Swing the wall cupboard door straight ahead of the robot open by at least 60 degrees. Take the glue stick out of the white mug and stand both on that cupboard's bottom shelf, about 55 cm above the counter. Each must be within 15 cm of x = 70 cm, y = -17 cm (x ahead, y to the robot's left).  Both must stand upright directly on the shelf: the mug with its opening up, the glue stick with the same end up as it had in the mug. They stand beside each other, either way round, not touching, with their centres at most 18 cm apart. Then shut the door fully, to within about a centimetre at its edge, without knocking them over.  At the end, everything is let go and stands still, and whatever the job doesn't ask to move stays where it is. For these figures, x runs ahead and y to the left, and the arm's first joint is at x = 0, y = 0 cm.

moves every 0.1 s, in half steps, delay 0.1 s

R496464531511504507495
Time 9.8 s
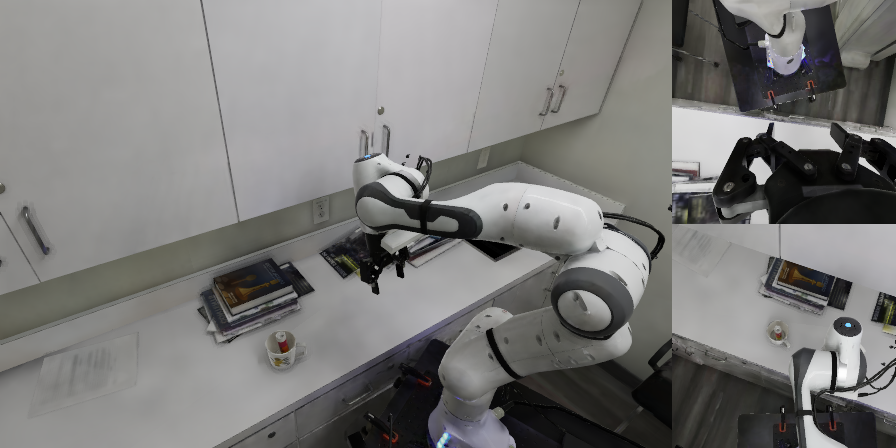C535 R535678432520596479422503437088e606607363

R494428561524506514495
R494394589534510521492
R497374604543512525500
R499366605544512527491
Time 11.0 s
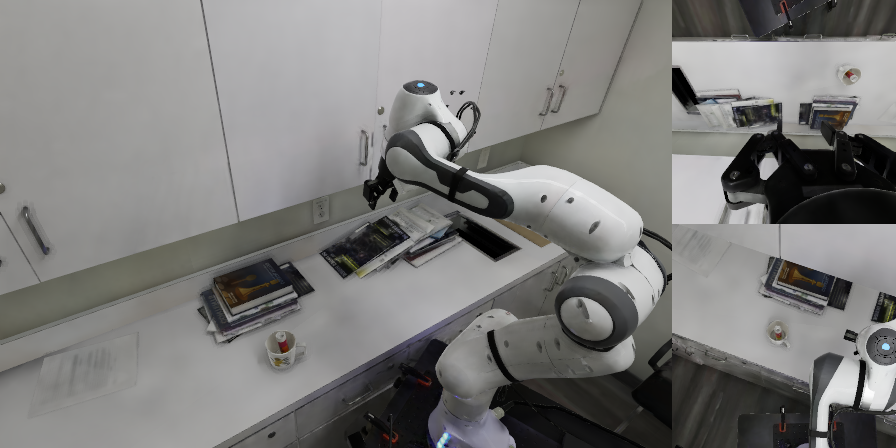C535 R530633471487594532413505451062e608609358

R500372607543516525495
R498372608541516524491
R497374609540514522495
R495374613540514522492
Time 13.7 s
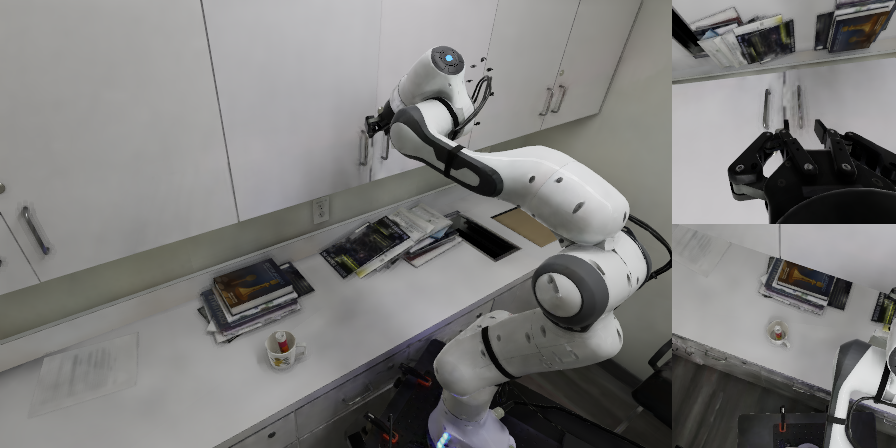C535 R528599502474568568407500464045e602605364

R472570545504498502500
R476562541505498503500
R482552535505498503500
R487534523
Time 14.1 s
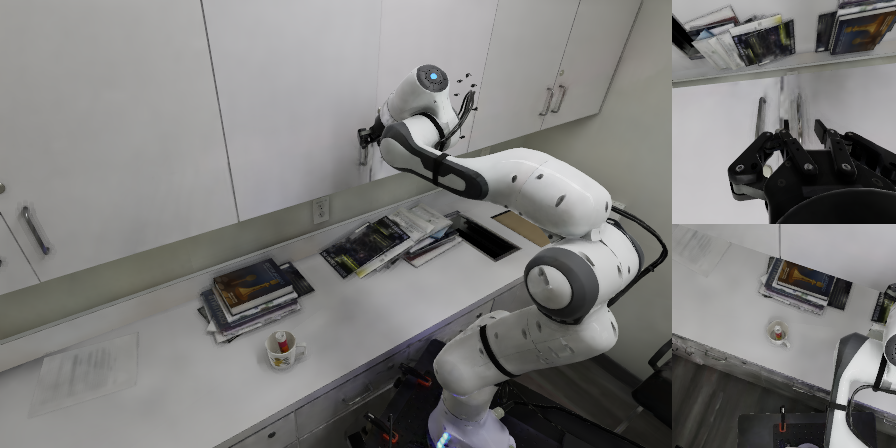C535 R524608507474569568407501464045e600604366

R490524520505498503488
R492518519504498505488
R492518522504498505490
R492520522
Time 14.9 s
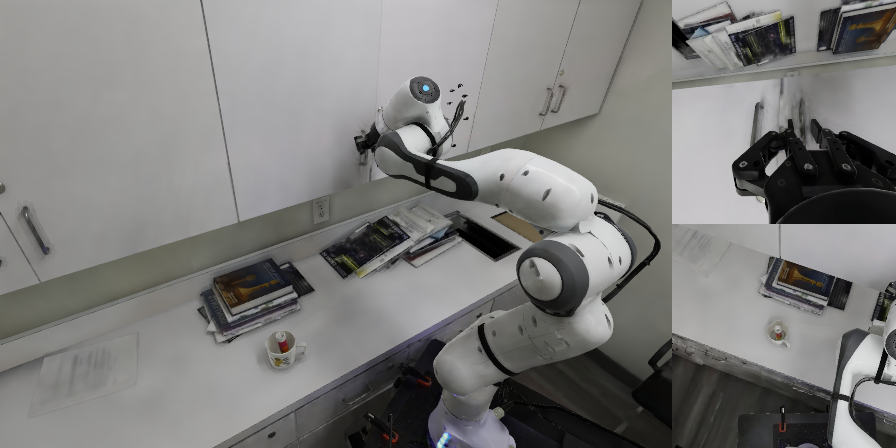C535 R522615513474568568407501464033e598603369

R493510513
R493508508
R495504507504498502466
R495504504504498502466
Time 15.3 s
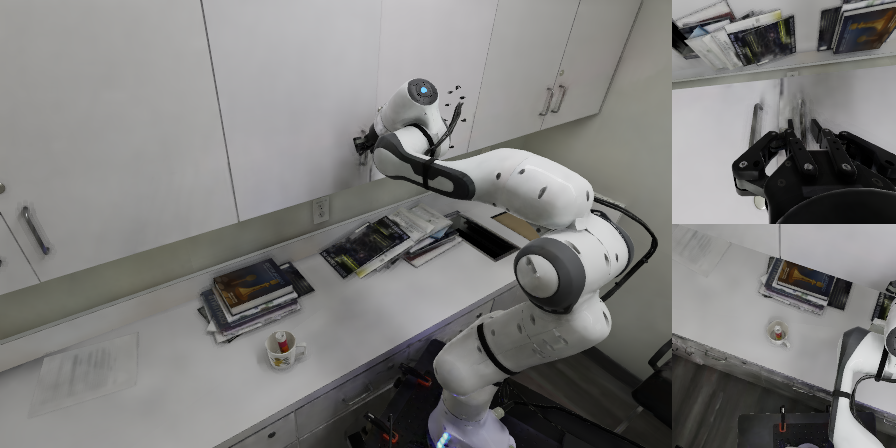C535 R521616514474568568407501464032e597602370

R495504504504498502469
R495504504502498503479
R495504504502498503488
R498504504502498503491
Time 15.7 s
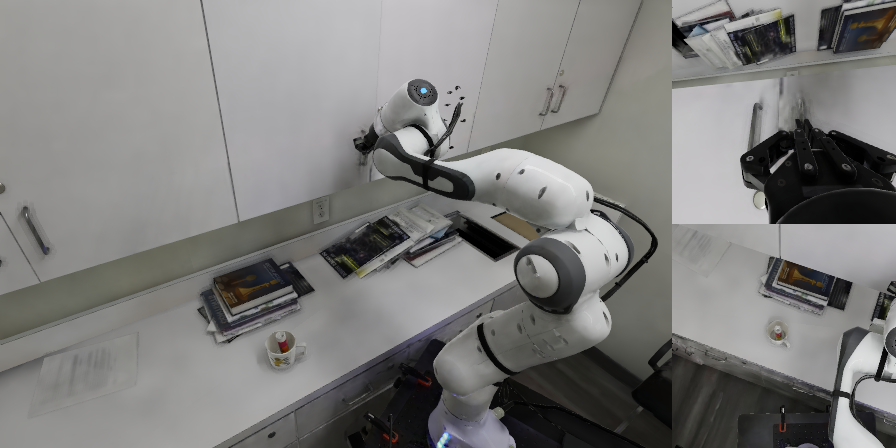C535 R521616514474568569407501464009e597602370

R498504504502498503491
R498504504501498502491
R498504504
R498504504
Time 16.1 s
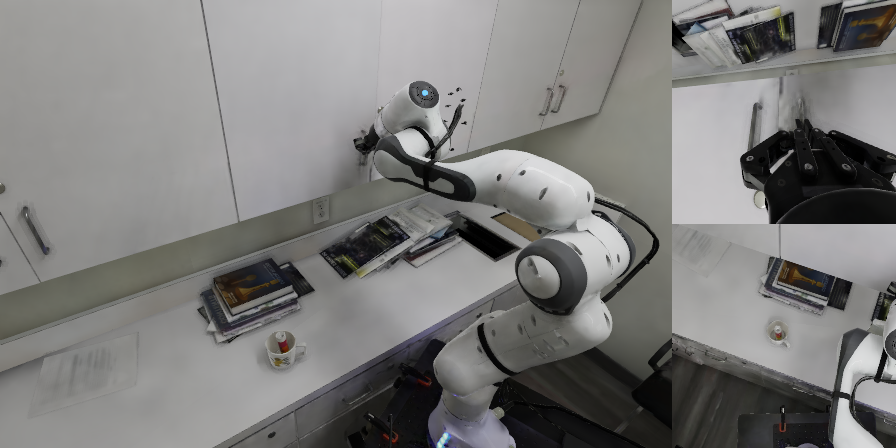C535 R521616514473567569407500463009e598603369

R498504504
R498504504
R498504504
R498504504
R498504504
R498504504
R498504504
R498504504
R498504504
R498504504
R498504504
R498504504
R498504504
R498504504
R498504504
R505504491500500500491
R511504479
R524504453500504500491
R534504427498508501491
R543504403497510500491
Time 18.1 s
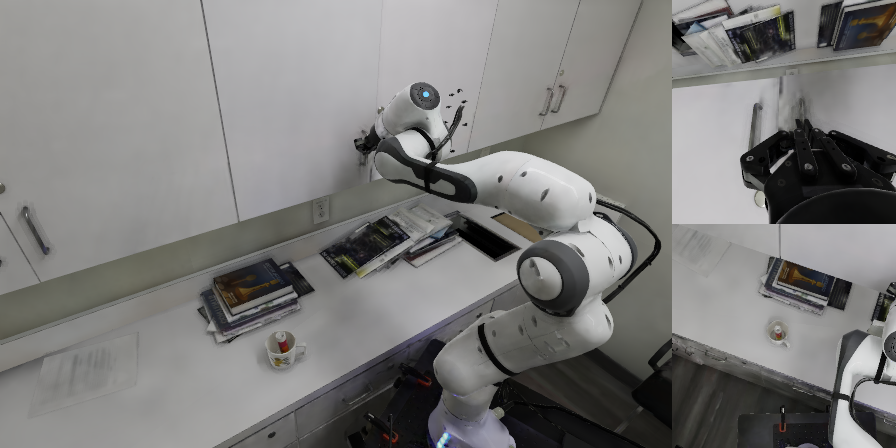C535 R522616513473566570407500464009e598603368

R547504385497512500491
R547504379498512497491
R542504373498510497491
R538504371498510497491
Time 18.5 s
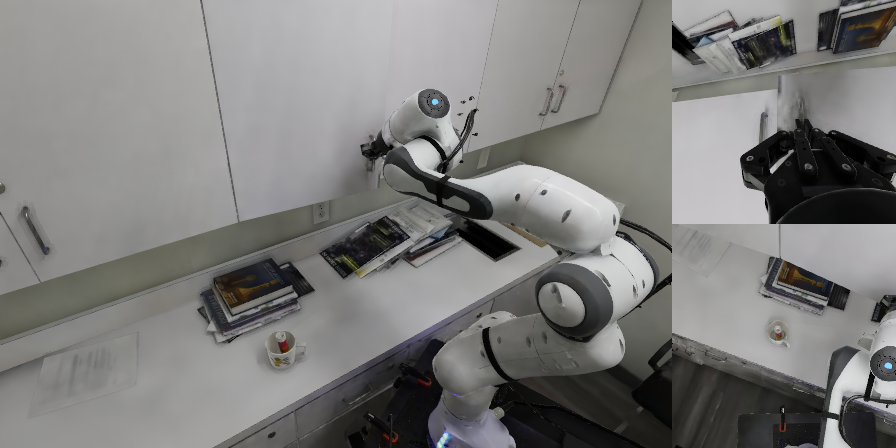C535 R527616502476566571405499469009e603607358

R536504370498510497491
R530504370498512497491
R524504369498512497491
R520504370498512497491
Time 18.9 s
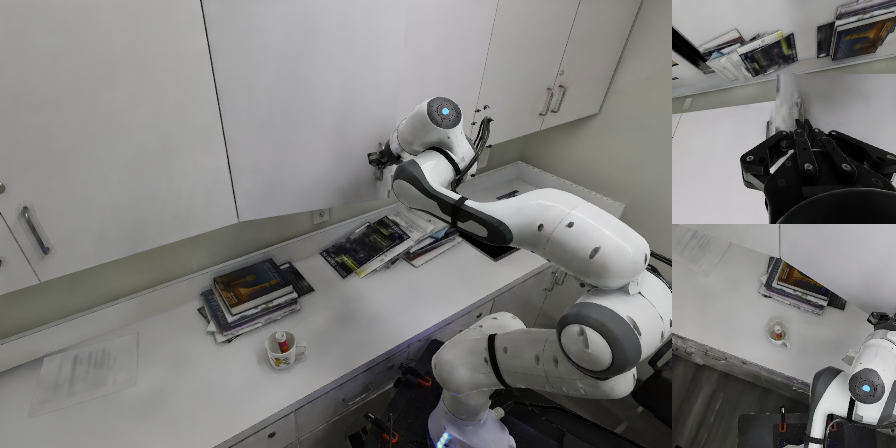C535 R530616489479566572404499473009e607613348

R514504372498510497491
R508504374498510497491
R505504374498510497491
R498504374499510498491
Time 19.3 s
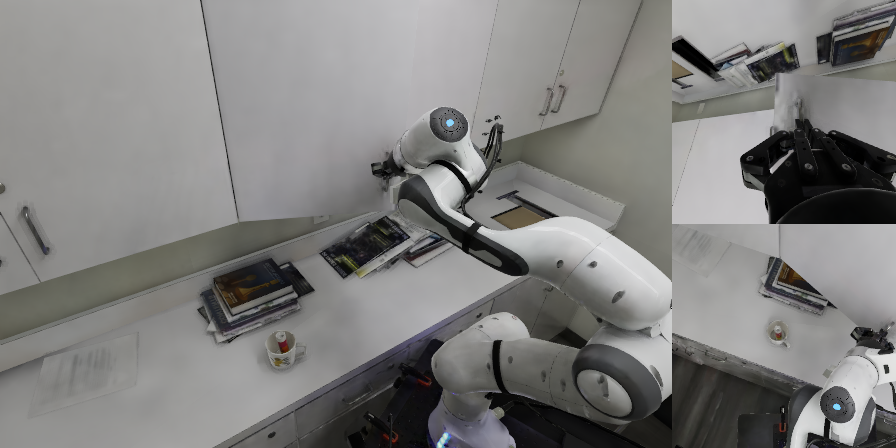C535 R533616472484566573402500479009e611623337

R492504374497510500491
R491504375497510500491
R484504376496508501491
R479504376496508501491
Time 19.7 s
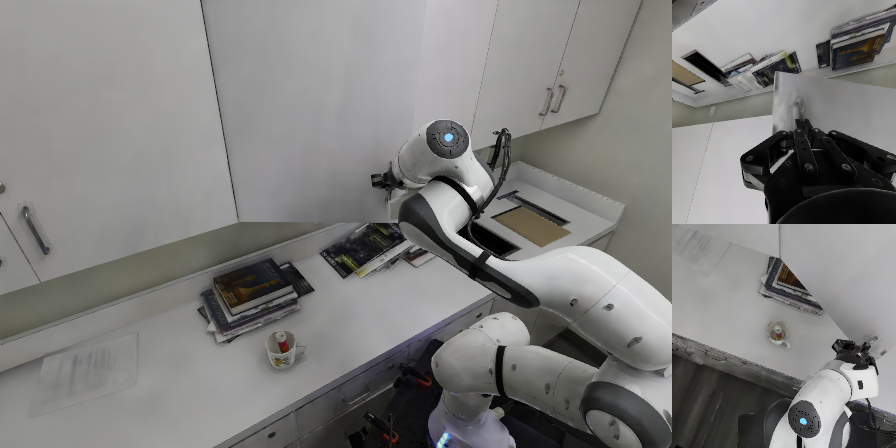C535 R533616457489566575401501485009e612630330

R476504379496508501491
R471504378496508501491
R465504378494508499491
R463504379494508499491
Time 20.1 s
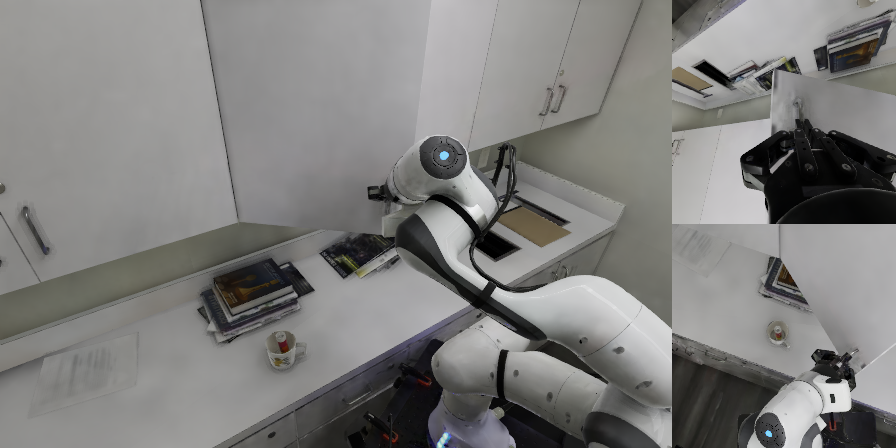C535 R530616443492565576401500490009e613637325

R457504381493508501491
R453504382493508501491
R450504384492508499491
R445504388492508499491
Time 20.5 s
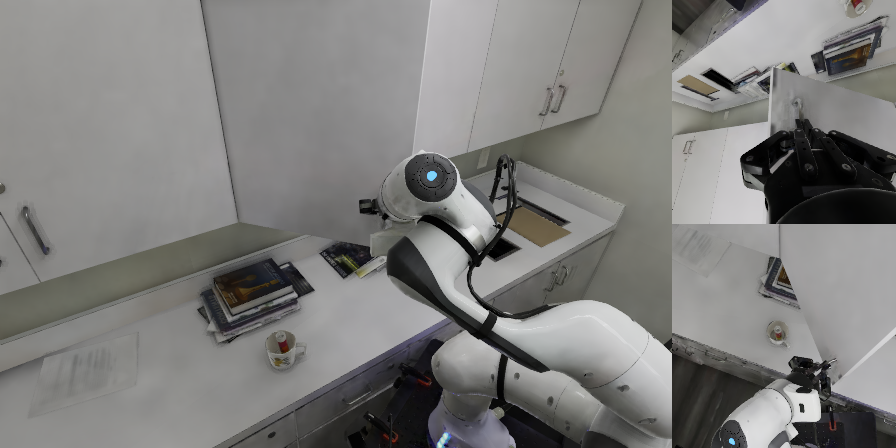C535 R526616430495564577400500494009e612640322

R441504389492510499491
R439504393492510499491
R434504397493510498491
R431504399490510497491
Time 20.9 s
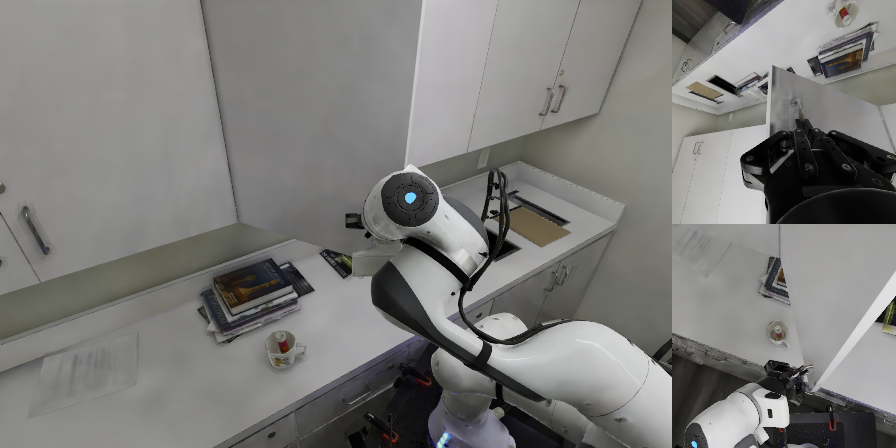C535 R518616415499564577400499499009e608642319

R427504400490510497491
R422504404489510496491
R418504405489510496491
R418504412488508497491
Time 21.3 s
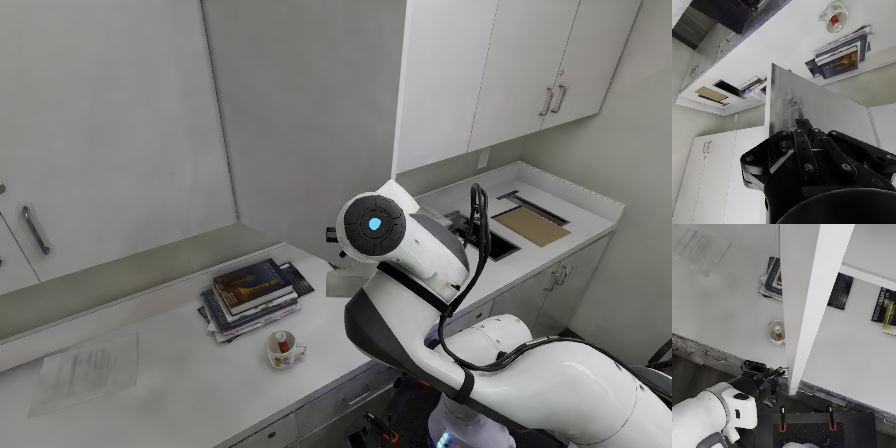C535 R510617404503563578400499505009e601642317

R432504429488506497491
R436504438488504497491
R444504448489504499491
R446504451489502499491
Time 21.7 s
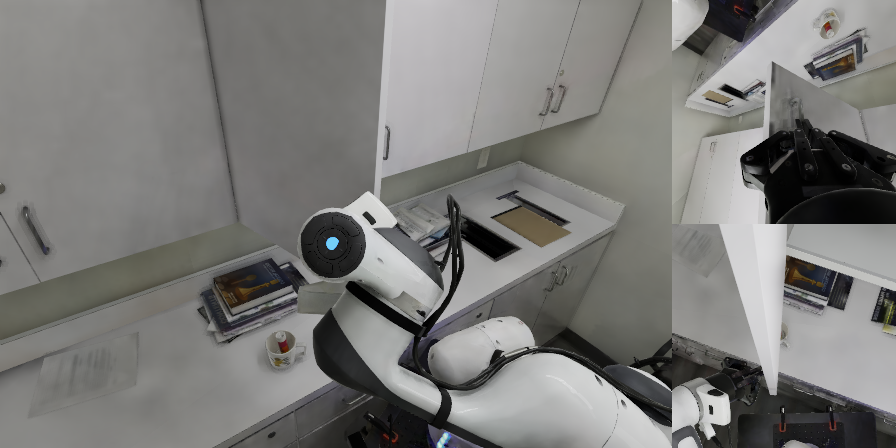C535 R503617395507563577400499509009e594640316

R447504455489502499491
R452504459489502499491
R456504463490500497491
R458504466490500497491
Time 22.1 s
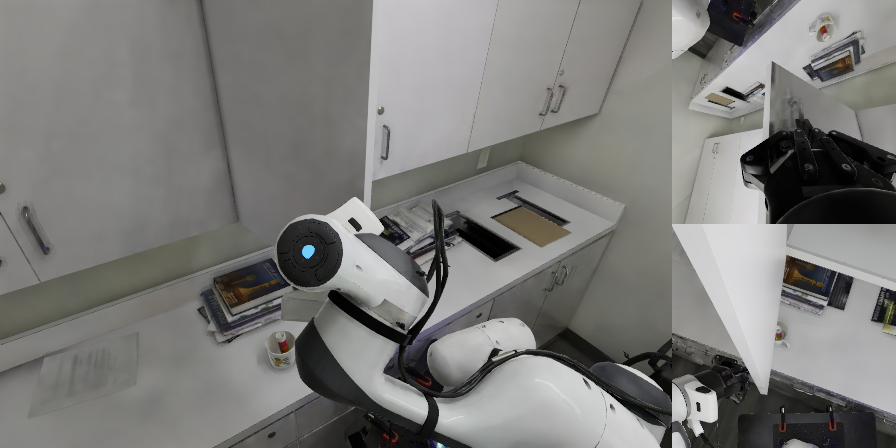C535 R499617392508563577401498511009e590639316

R461504470490500497491
R463504468490500497491
R464504470490500497491
R467504475490500497515
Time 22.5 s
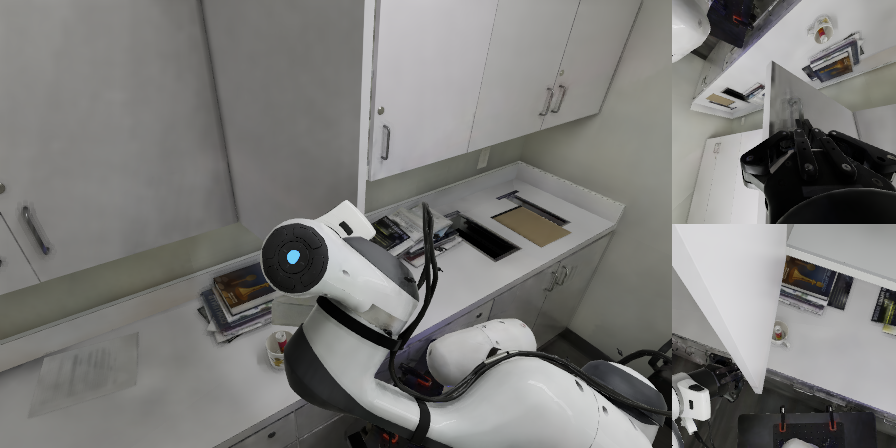C535 R496617389509563577401499513009e588638316

R473504478490500497515
R477504480490498497515
R482504481490500497507
R487504480490500497500
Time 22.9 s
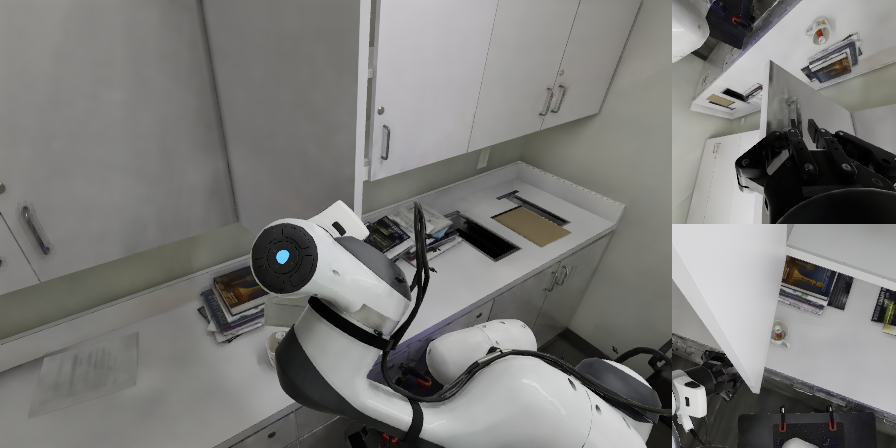C535 R494616389509564576401499513024e586637317

R488506479490500497500
R492506481493500498500
R496504485
R498502491
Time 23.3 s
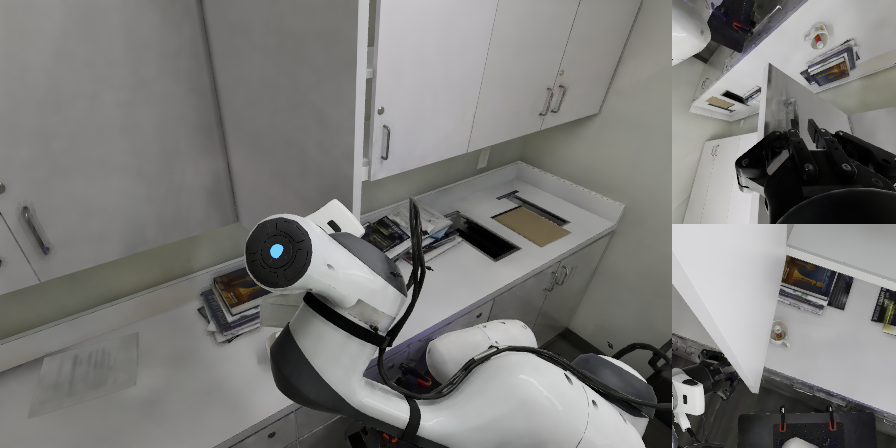C535 R492617387509566575401500512024e584636317

R502502496
hold
hold
hold
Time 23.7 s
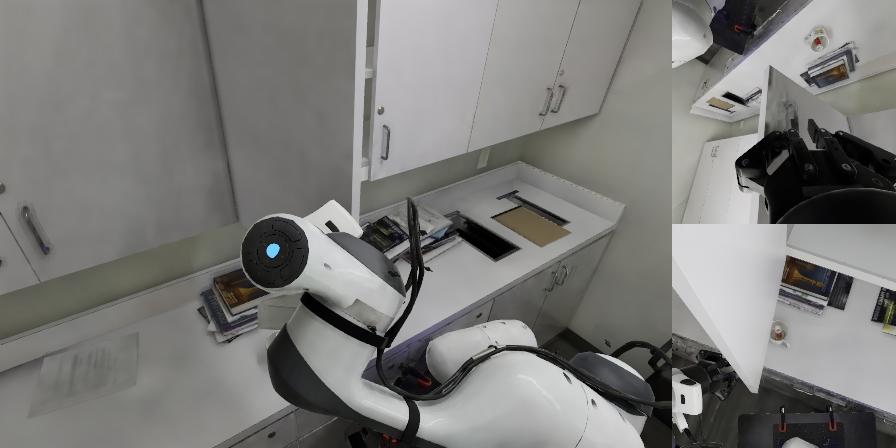C535 R492617386509567574401500512024e584635318

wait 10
R513478465500498500500
R523456429498494501500
R543458413497488500500
R562468411496482501500
R574486419494478499500
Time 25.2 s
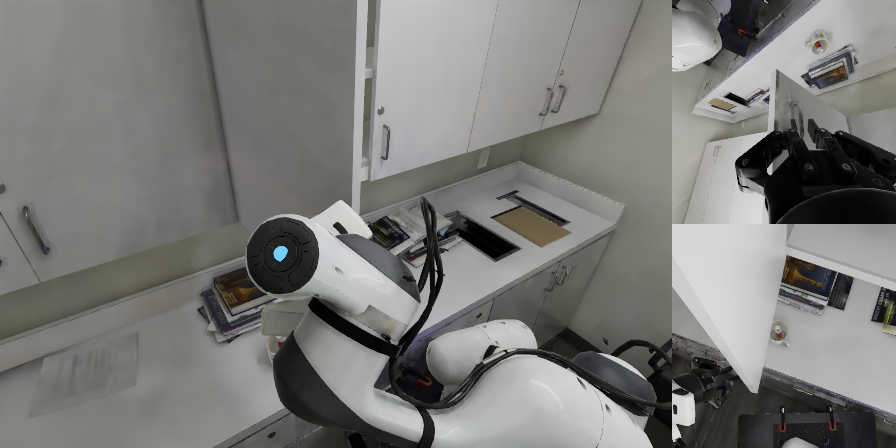C535 R495614379508567573401500511024e586635318

R564496442496480498500
R569506459496476498500
R576516471498472497500
R588522477496468495500
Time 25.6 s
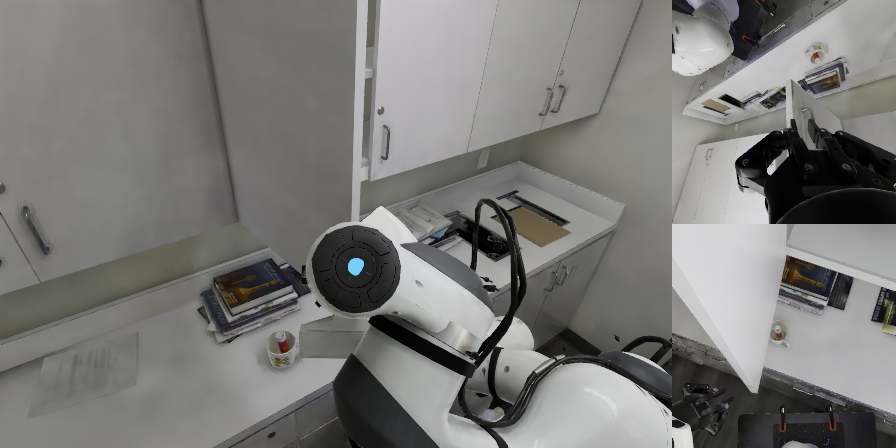C535 R505612369500569572400499502024e597637319

R570520483498474497500
R567524508498470497506
R564530533498464497506
R561532552499462498505
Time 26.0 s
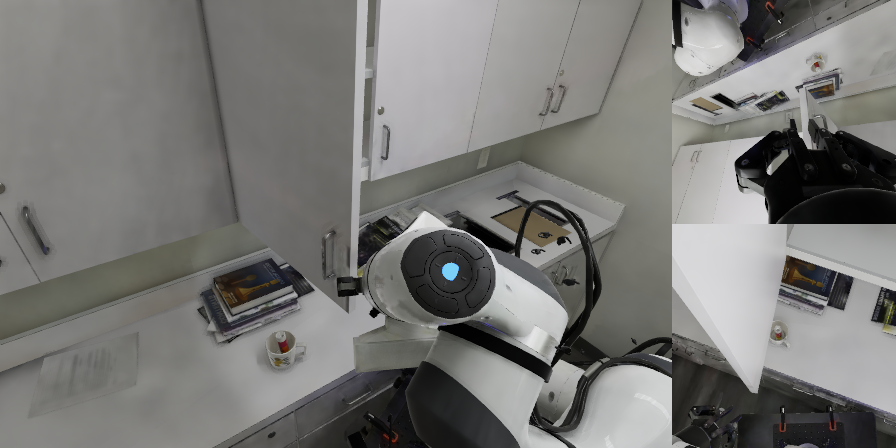C535 R516614367493572570401500490028e610641321

R557534567500460500505
R555536576501458502505
R551536585503456500505
R537528567506466501500
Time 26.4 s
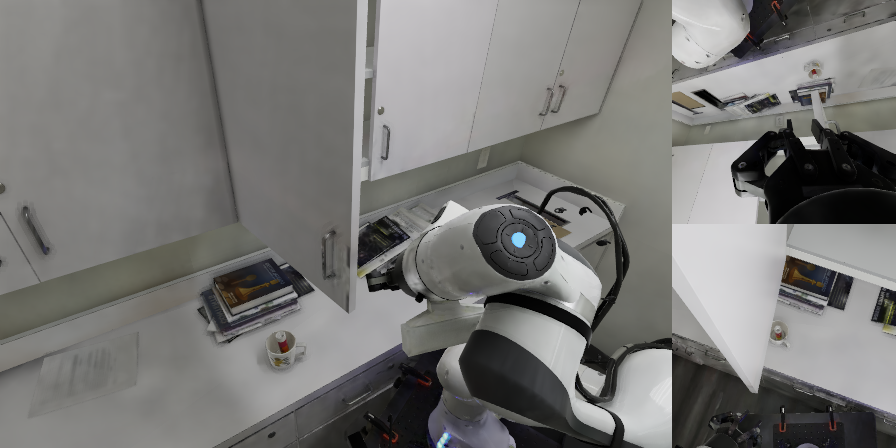C535 R523617373484574565403500476036e623645325

R530530571506466501500
R526532576507464499500e587544566
R527536586508460501500e592546578
R518544590506456501507
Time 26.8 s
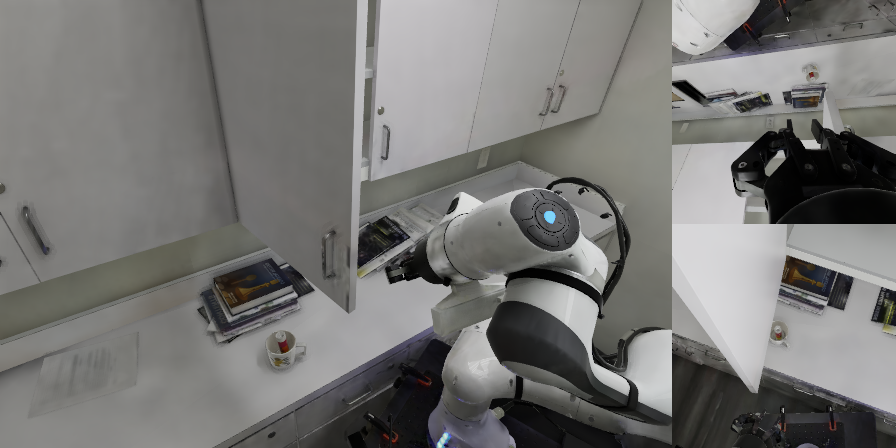C535 R530622385473575560408500460036e636651334

R508552588504454502507
R499554587505454503505
R487556584508456504500e571548594
R477558581508458504500e562544592
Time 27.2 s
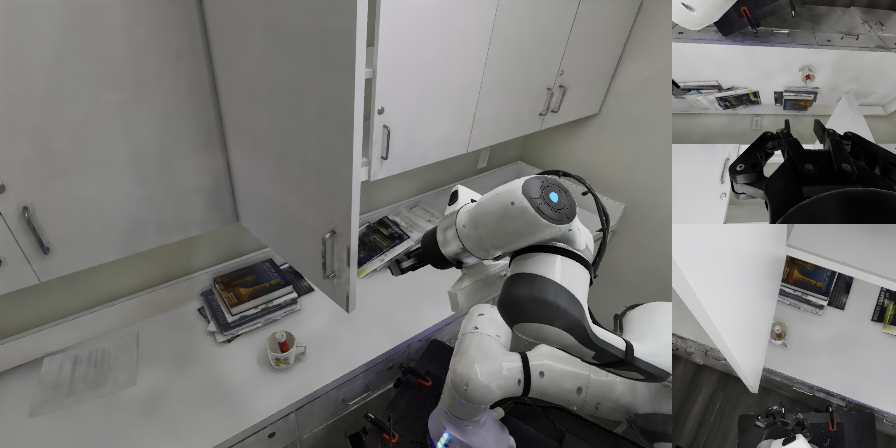C535 R531629397463576553418499443043e647655346

R466560577508458504500
R470546556508466504500
R465546553508466504500
R460544552509466505500
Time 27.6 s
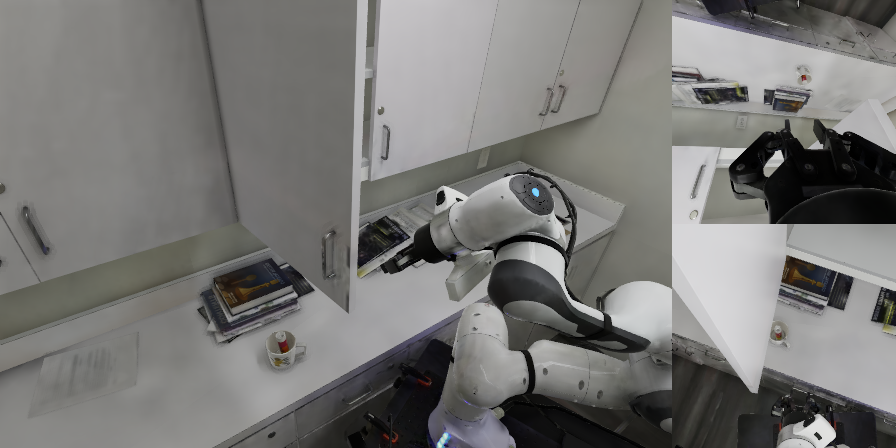C535 R528637408454576546428498431043e653658356

R453550560509464505500
R461542548508470504500
R457544546508468504500
R454544549509466505500e517506558
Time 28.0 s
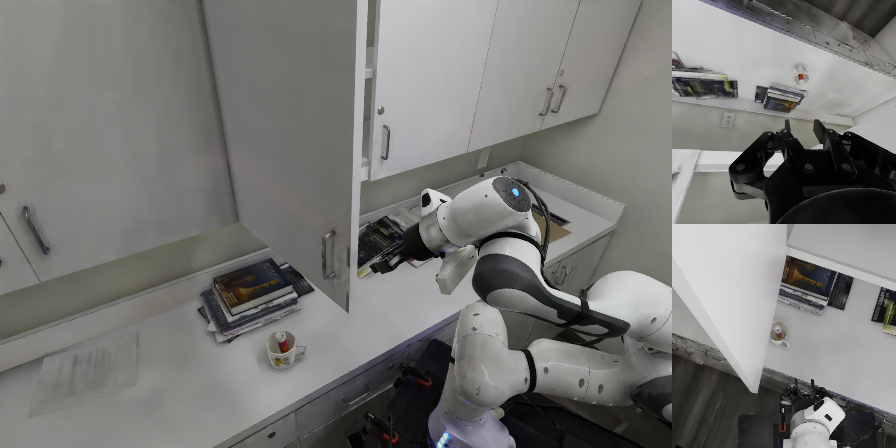C535 R523644417448576540437498422043e655658362

R448548556509464505500
R454540541507470505500
R450542539505468503500
R446542545507466502500
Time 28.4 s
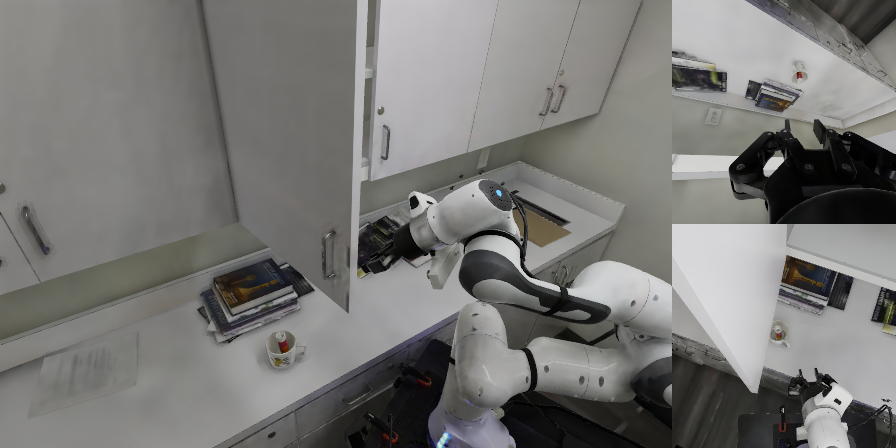C535 R518650424443575535446498416043e657658367

R441548554507464502500
R449540542507470502500
R445542540507470502500
R441546541507468502500
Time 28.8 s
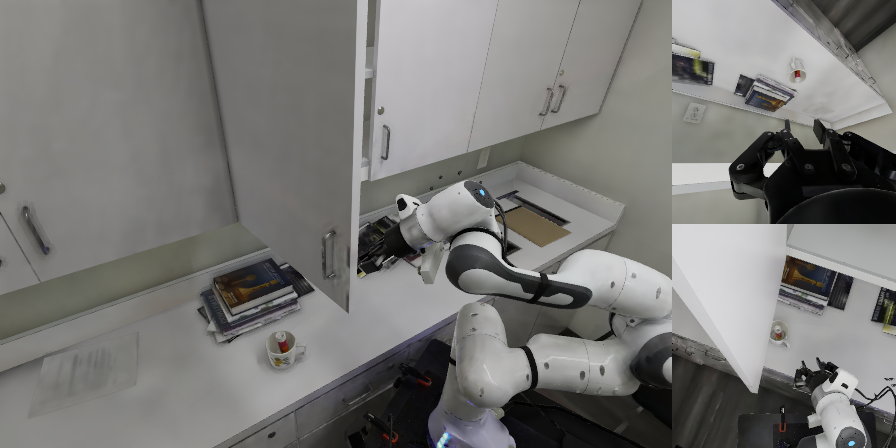C535 R512658432438574526458497409043e657655374

R437554547507464502500
R446544538505470503500
R443548534505470503500
R439552533507470505500
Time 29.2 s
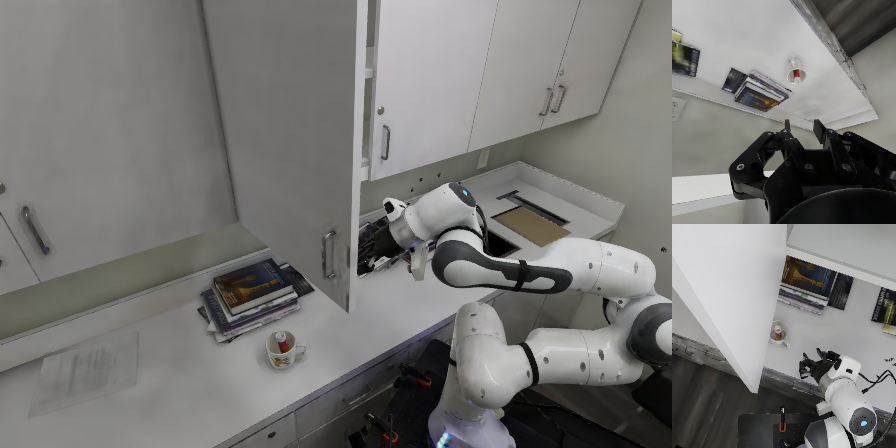C535 R506666439434573518470497405043e655649381

R436562535507466505500
R445552528507472505500
R443556522507472505500
R440558521505472506500
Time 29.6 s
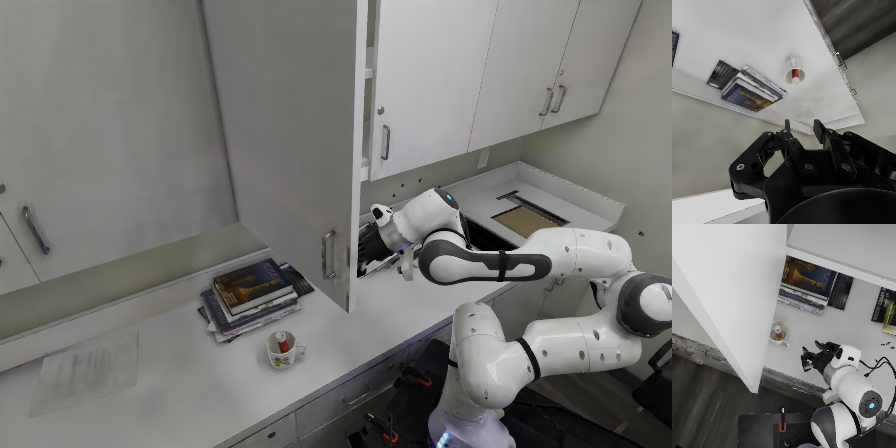C535 R500675443431572509482496402043e653643390

R436566525506470508500
R445552520505474506500
R442556517505474506506
R441558516506474508506
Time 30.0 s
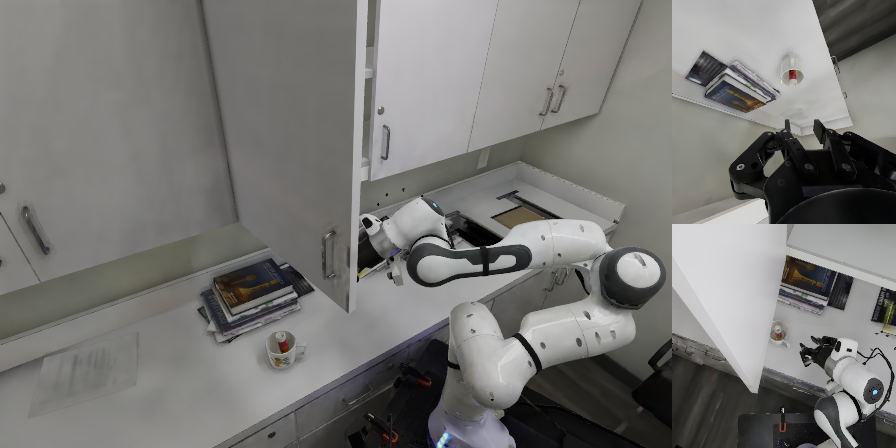C535 R494685446429570500493494400043e649639401

R438568515507474509505
R446554512508478507500
R445558508506478508500e452494594
R444562506507478509500e448502599
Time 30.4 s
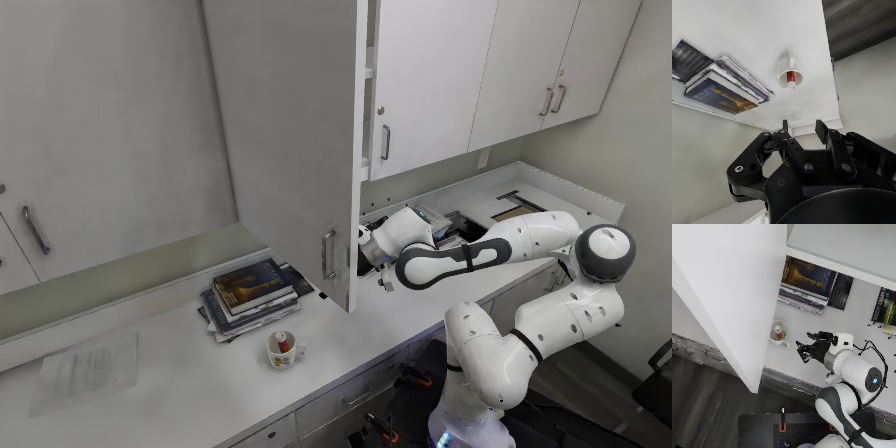C535 R488695447427568492503492400049e643637413

R440572501506476511500
R449556499505480509500
R448556498505478509505
R444560500506478511505
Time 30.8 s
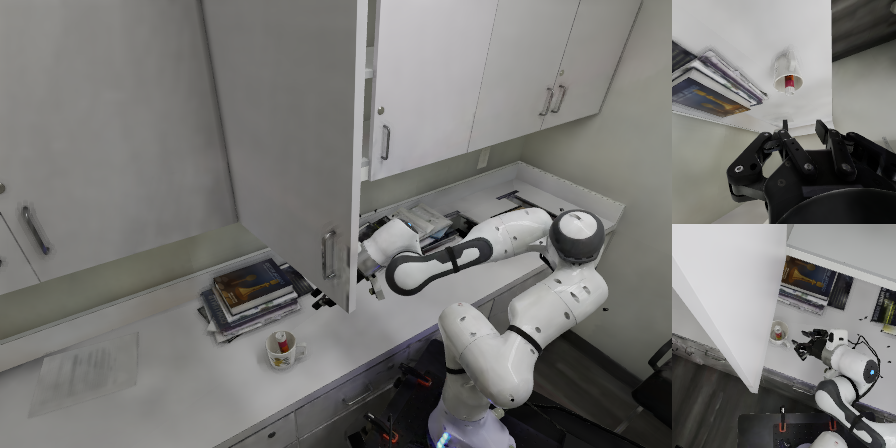C535 R482705446426566485512491401049e637638426

R443568499505478513500
R448556498504480512500
R451548495504482512500
R453536496504484512500
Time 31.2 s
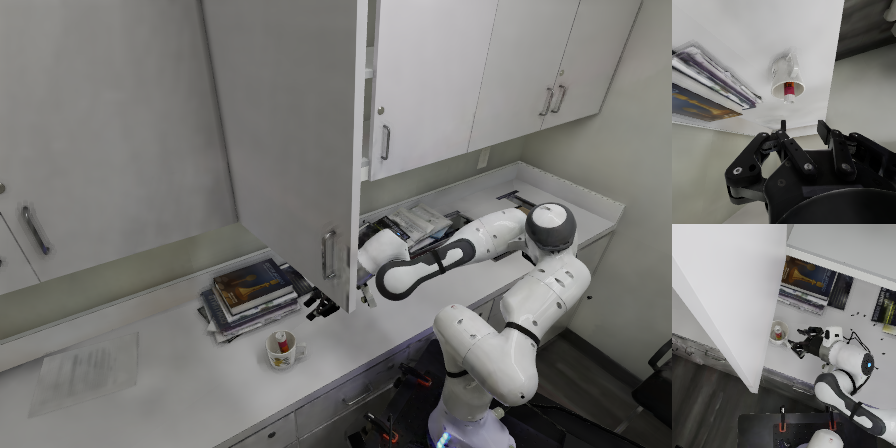C535 R477716446427564478521490403054e631641437

R456530496505484513500
R461522495504486515500
R462516494504488515500
R465510494501490514500
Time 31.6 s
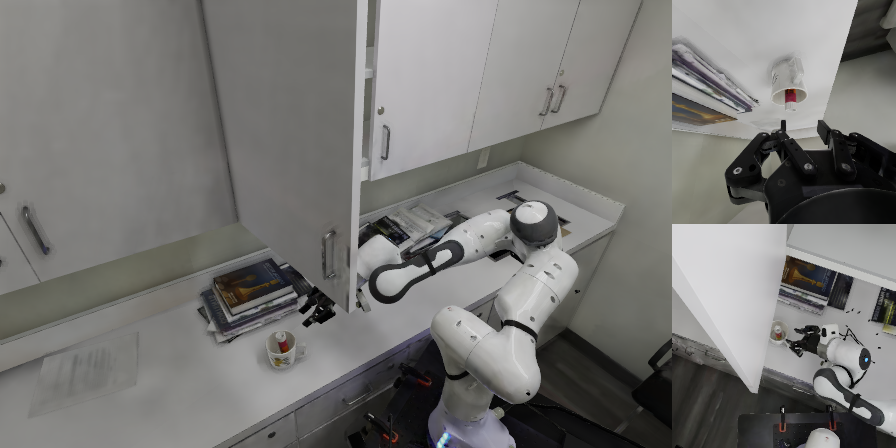C535 R473723446427564474526490404054e626644443

R467506493503490513500
R468504495503490513500
R469506493503490513500
R469506493503490513500
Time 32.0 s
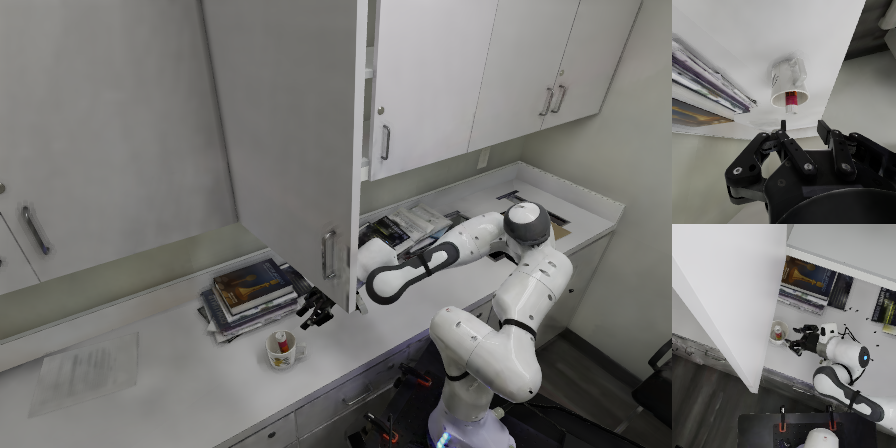C535 R472725446427563472529490405054e624647446

R471504492503492513500
R474498493503492510500
R477494493503494510500
R478492494503494510500
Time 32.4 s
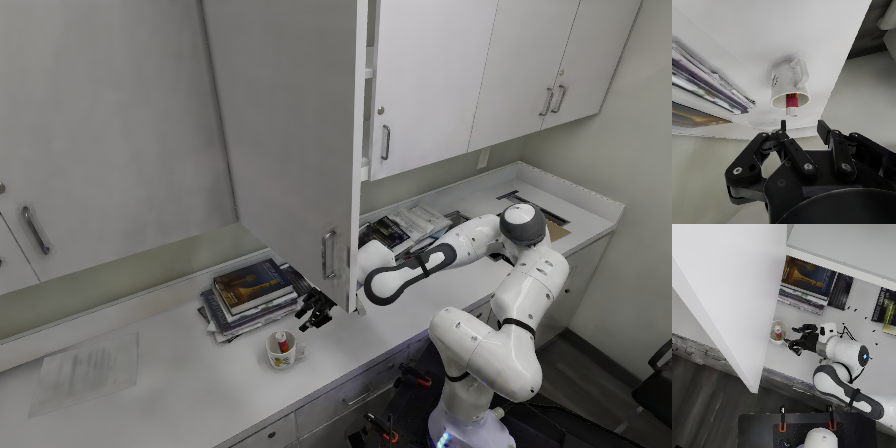C535 R470727446427562470530490405054e623650448

R479492493503494510500
R479492493503494510500
R482492494502496509500
R486494495501498507500
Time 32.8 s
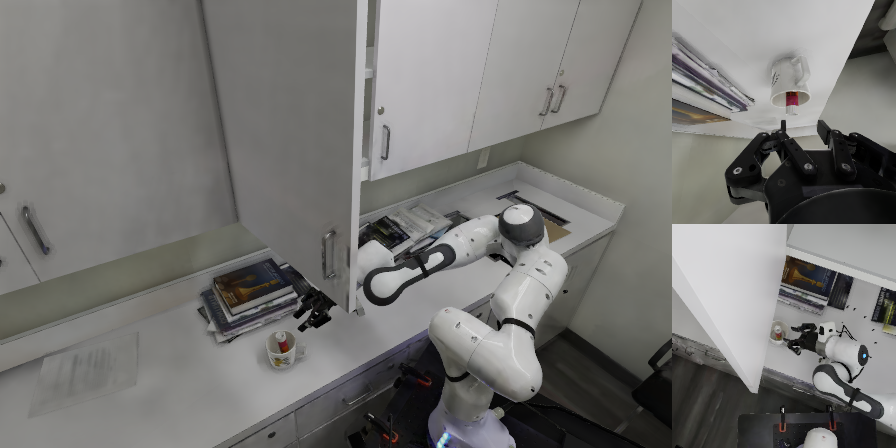C535 R469727445426560470532492406054e623651449

R492496499
hold
hold
hold
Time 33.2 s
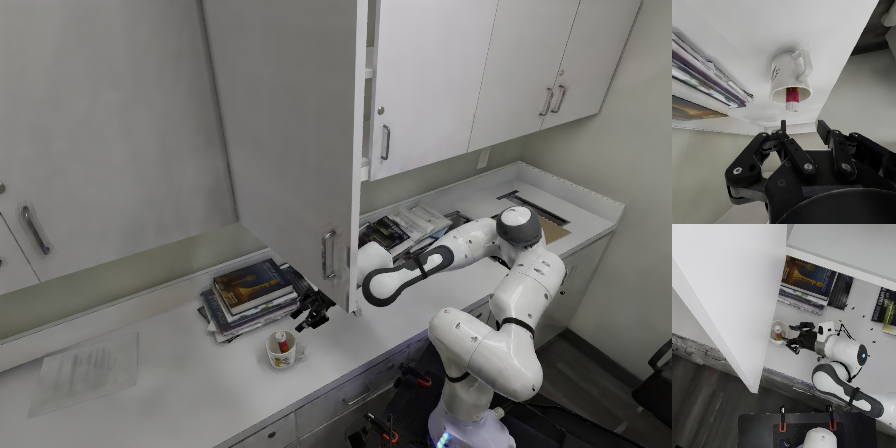C535 R467726445425558469533492406054e622654450

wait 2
R504500502
R503500500
R503500500
R503500500
R503500500
R488526497
R472550494503500498500
R467558493
R457562491503498495500
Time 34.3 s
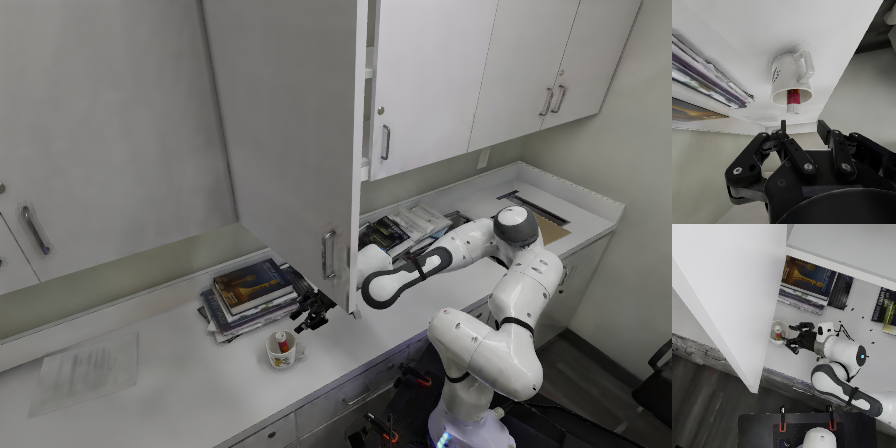C535 R466729444424558469532492406054e620654452

R455554495503498495500
R460548498503500495500
R467540500505500496500
R474532500
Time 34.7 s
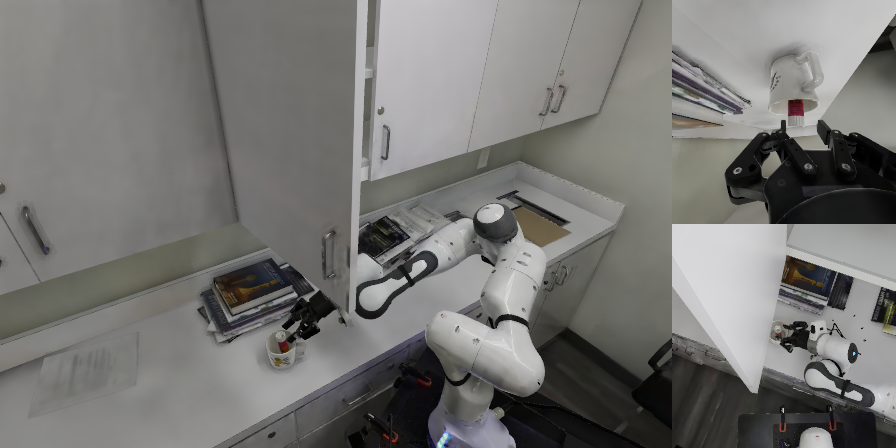C535 R460736442425558469533493406054e610655457

R480526500
R483522501
R486520501
R484520500
